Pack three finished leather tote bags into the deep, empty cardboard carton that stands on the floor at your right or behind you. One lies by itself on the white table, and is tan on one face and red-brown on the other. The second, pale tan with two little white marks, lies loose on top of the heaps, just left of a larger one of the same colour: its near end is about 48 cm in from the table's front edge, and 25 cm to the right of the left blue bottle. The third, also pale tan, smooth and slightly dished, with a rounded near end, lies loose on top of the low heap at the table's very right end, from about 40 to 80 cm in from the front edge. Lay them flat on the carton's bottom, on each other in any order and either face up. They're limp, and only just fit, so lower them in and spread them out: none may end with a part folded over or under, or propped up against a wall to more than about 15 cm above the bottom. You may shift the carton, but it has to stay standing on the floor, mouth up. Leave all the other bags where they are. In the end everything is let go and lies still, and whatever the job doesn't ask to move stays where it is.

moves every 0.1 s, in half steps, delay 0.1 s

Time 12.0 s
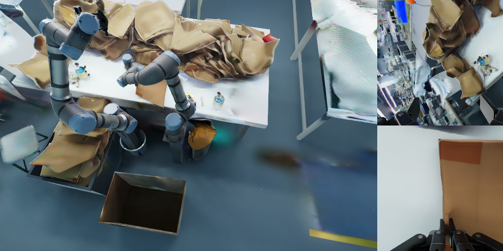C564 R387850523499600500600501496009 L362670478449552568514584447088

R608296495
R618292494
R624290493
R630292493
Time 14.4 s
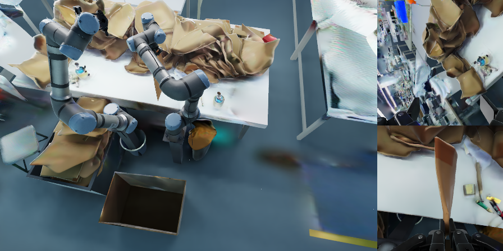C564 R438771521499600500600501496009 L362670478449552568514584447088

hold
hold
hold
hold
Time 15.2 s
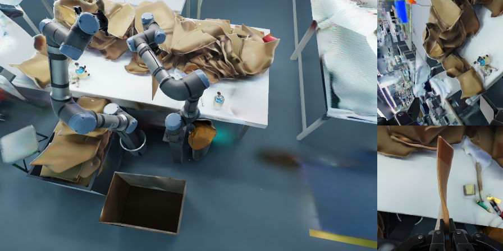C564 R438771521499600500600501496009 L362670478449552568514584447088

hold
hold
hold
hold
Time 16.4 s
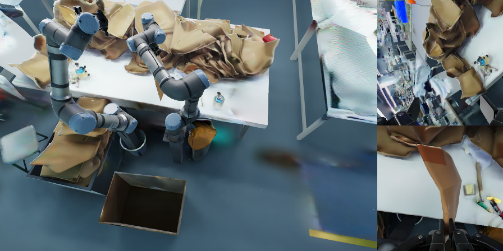C564 R438771521499600500600501496009 L362670478449552568514584447088

hold
hold
hold
hold
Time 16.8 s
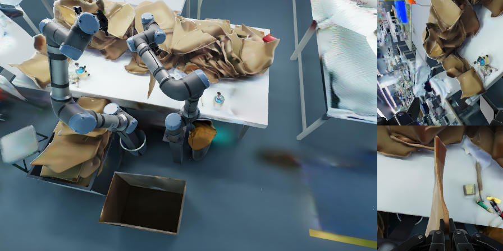C564 R438771521499600500600501496009 L362670478449552568514584447088

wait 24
R519496494
R537492490
R586482478500502500491
R627474465
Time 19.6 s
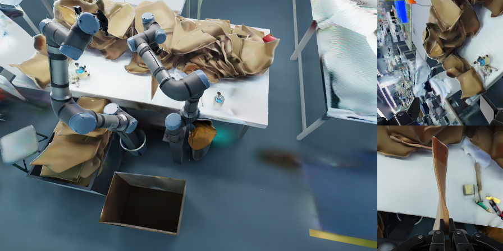C564 R440770521499600500600501496009 L362670478449552568514584447088

R672464453500506500491
R703456444500506500491
R722452435500508500491
R733450430500508500491
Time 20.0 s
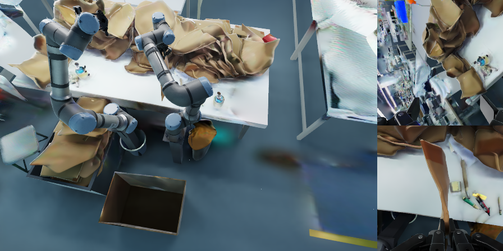C564 R458766516499600500600501494009 L362670478449552568514584447088

R737450424500508500491
R738450419500508500491
R735450412502506500491
R734454406502506500491
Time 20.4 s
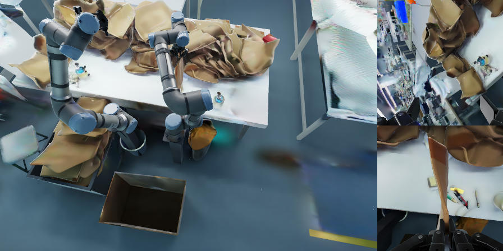C564 R487760508499600500600501491009 L362670478449552568514584447088

R729458394502506500491
R724464383502506500491
R714470368500508500491
R707474357500508500491
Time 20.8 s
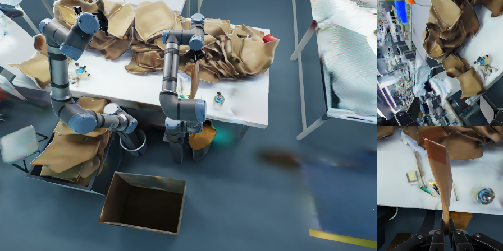C564 R515755496500600501599501489009 L362670478449552568514584447088

R693482342500508500491
R683488331500508500491
R667496315500508500491
R654502304502506500491
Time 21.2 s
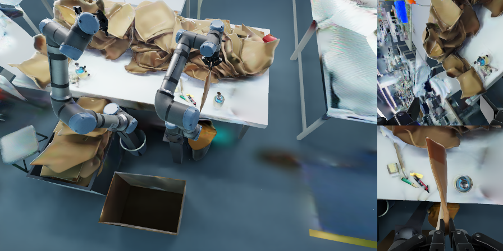C564 R539753478500600501599500485009 L362670478449552568514584447088

R636510290502506500491
R621516282502506502491
R600524273502508502491
R585530266500508500491
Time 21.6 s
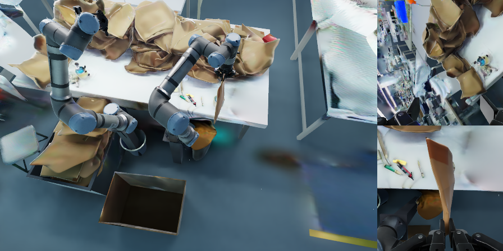C564 R556753454500600502599501483009 L362670478449552568514584447088

R562534261500508500491
R546538257500508500491
R523544254500506500491
R507546251502506500491
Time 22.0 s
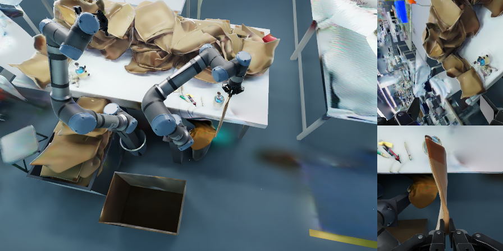C564 R565757426500600502598501480009 L362670478449552568514584447088

R483550254502506500491
R467552256502508500491
R443554261502508500491
R428554265500508500491
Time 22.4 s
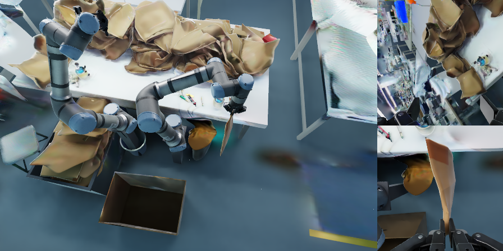C564 R565763396500600503597501477009 L362670478449552568514584447088

R406554271500508500491
R391554279500506500491
R372554290500506500491
R357554297500506500491
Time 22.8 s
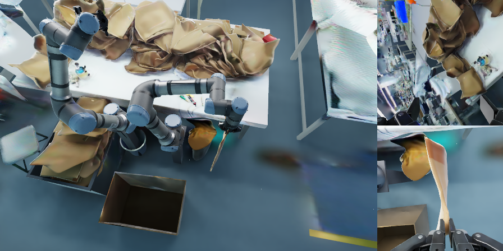C564 R555769368500600503597501474009 L362670478449552568514584447088

R341554312502508500491
R328554323502508500491
R314554339502508500491
R303554352502508500491
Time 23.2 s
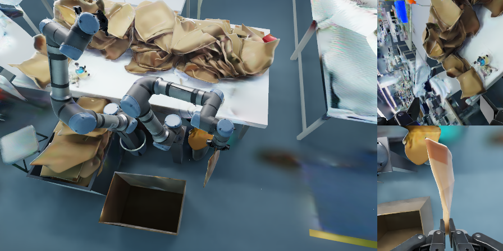C564 R537775345500600503596501471009 L362670478449552568514584447088

R291556370500506500491
R282556381500506500491
R272556396500506502491
R267556407500506502491
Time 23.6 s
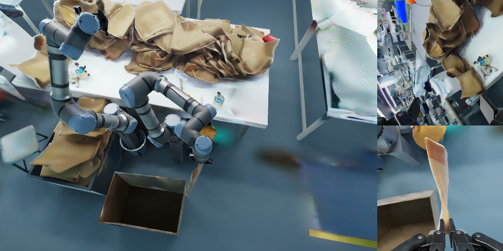C564 R513781328500600504595501468009 L362670478449552568514584447088

R261554418502508502491
R258554428502508500491
R255554435502508500491
R251556441502508500491
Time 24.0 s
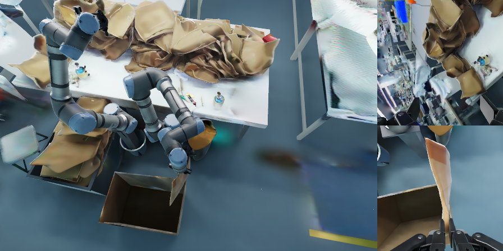C564 R485788317500600504594502466009 L362670478449552568514584447088

R250556445500506500491
R250556447500506500491
R248556447500506500491
R248552447500508500491
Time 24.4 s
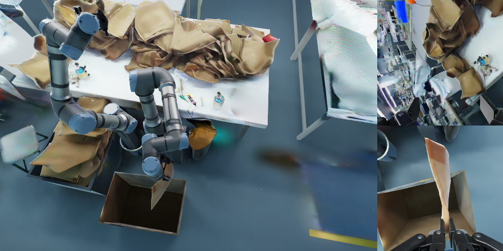C564 R456794310500600505593502463009 L362670478449552568514584447088

R248552447500508500491
R248554449502508500491
R248554449502508500491
R248554449502506502491
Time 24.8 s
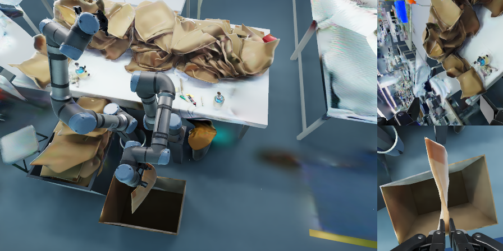C564 R426800303501600505592501460009 L362670478449552568514584447088

R259552452500506502491
R269550455500506502491
R308542462
R345534470
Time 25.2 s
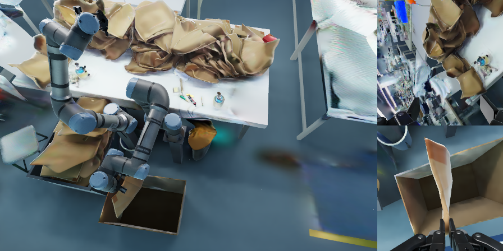C564 R397806297500600505591502458009 L362670478449552568514584447088

R397524480
R436516489
R465508494
R482504498
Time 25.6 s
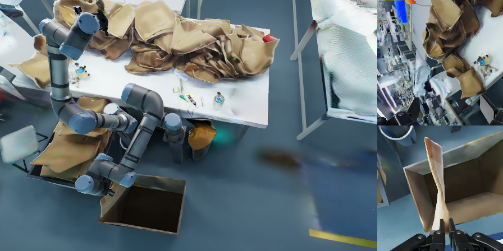C564 R383810294500600506590502457009 L362670478449552568514584447088

R492502499
R494502499
hold
hold
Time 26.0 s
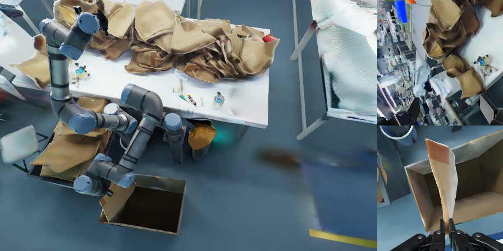C564 R381810294500600506590502457009 L362670478449552568514584447088

hold
hold
hold
hold
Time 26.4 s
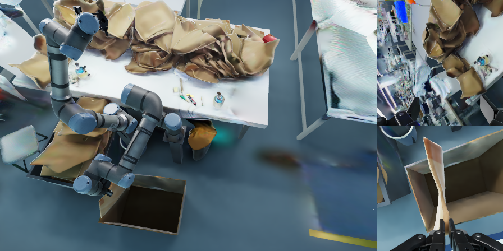C564 R381810293500600505590502457009 L362670478449552568514584447088

hold
hold
hold
hold
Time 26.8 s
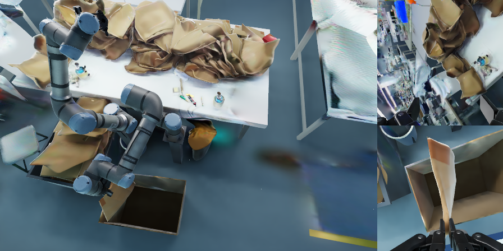C564 R381810293500600505590502457009 L362670478449552568514584447088

hold
hold
hold
hold
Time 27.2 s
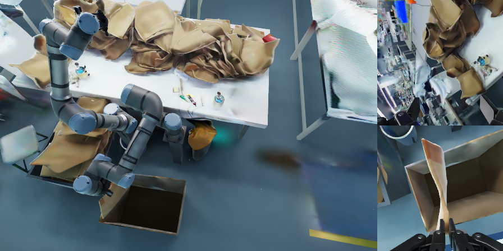C564 R381810293500600505590502457009 L362670478449552568514584447088

hold
hold
hold
hold
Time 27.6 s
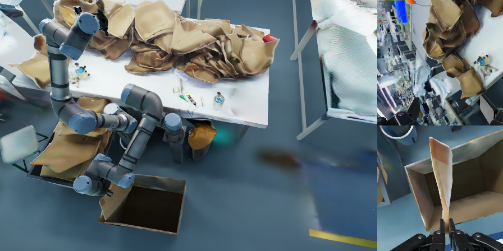C564 R381810293500600505590502457009 L362670478449552568514584447088

hold
hold
hold
hold
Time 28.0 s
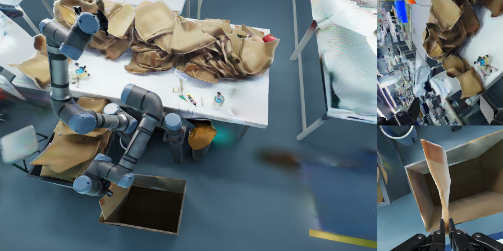C564 R381810293500600505590502457009 L362670478449552568514584447088

hold
hold
hold
hold
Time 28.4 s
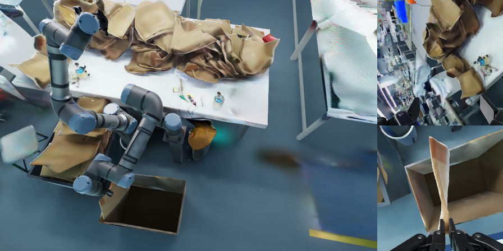C564 R381810294500600505590502457009 L362670478449552568514584447088

hold
hold
hold
hold
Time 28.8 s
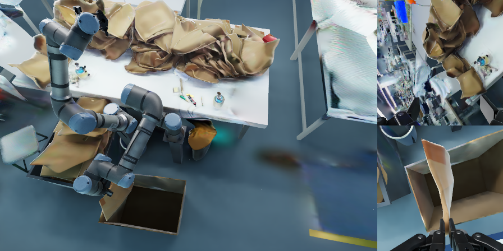C564 R381810294500600505590502457009 L362670478449552568514584447088

hold
hold
hold
hold
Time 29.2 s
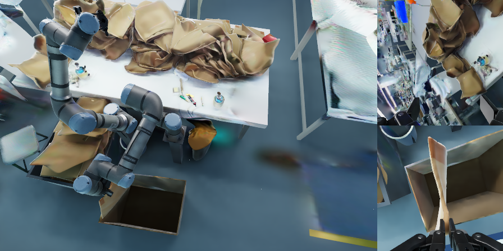C564 R381810293500600505590502457009 L362670478449552568514584447088

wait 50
R498518496
R493538493
R485586490502500500491
R476630487
R471672489504500500491
R467700494
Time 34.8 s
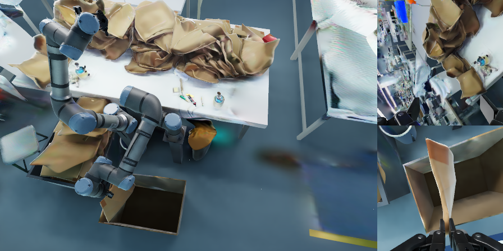C564 R379818292500600506590502457009 L362670478449552568514584447088

R468718502506500499491
R471728510506502499491
R474734521506502499491
R479736531506502497491
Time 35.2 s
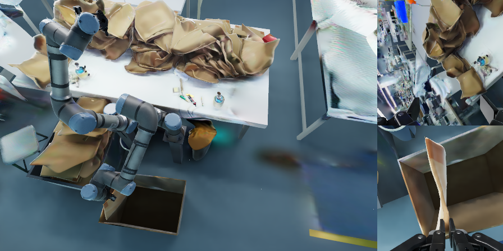C564 R376843291500600507590503457009 L362670478449552568514584447088

R482736534
R484734536
R486734532
R485734526504500500491
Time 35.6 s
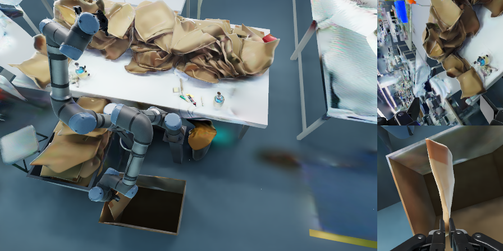C564 R373872294501600509590503456009 L362670478449552568514584447088

R484734516
R483736508
R482736502
R482736498
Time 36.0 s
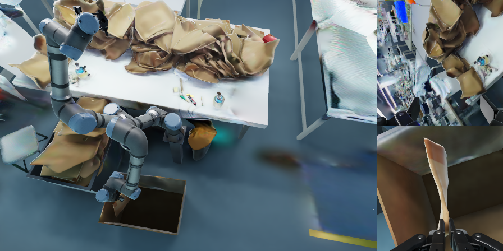C564 R371900296501599511590504456009 L362670478449552568514584447088

R484738504
R489738509
R496738521
R501738528
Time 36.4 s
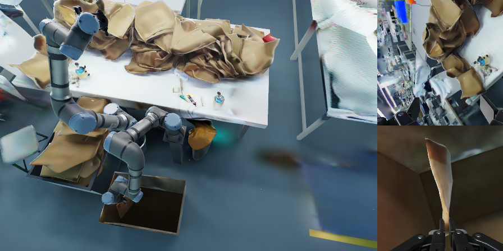C564 R369928296501599511590504456009 L362670478449552568514584447088

R513726527
R523716523
R543692505
R559674489
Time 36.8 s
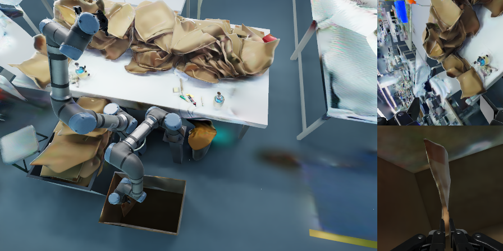C564 R370956299501599511590504456009 L362670478449552568514584447088

R583646468
R601626454
R620606441
R633594436
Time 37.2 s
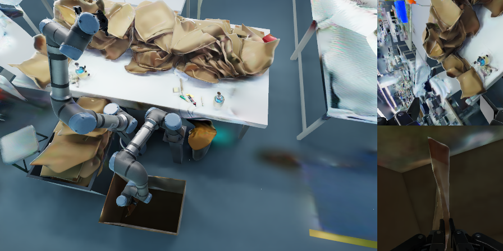C564 R379974296501599511590504456009 L362670478449552568514584447088

R637590433
R639588433
R631592436
R626598439
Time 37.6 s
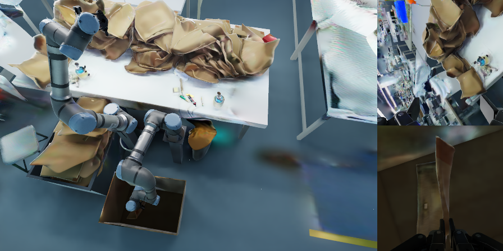C564 R395985288501599511590504456009 L362670478449552568514584447088

R620602441
R616608446
R605608451
R596610456
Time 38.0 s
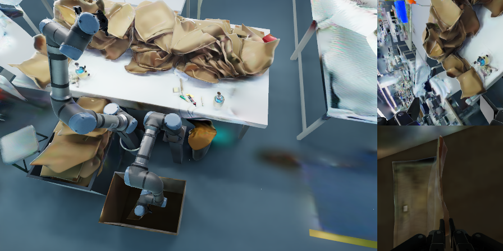C564 R409997281501599511590504456009 L362670478449552568514584447088

R582604464
R569600468
R559598473
R551596476
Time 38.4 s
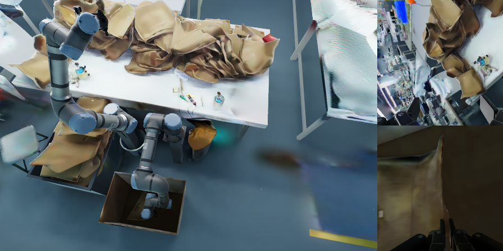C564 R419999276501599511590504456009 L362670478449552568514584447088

R548596480
R546598482
R543590487
R539584489
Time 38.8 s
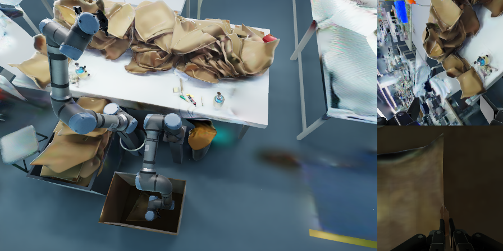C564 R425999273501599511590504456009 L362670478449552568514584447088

R530560494
R520540498
R512522501
R508512501
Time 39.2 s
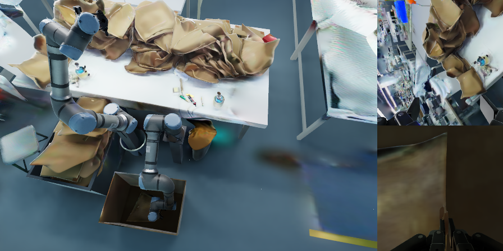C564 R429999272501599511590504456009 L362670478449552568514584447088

R504506502
R504504502
hold
hold
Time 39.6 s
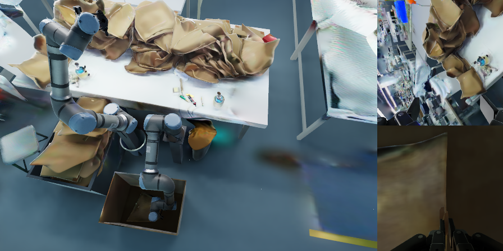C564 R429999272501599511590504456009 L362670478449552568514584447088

hold
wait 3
R498498500500500500536
R498498500500500500536
R498500500500500500536
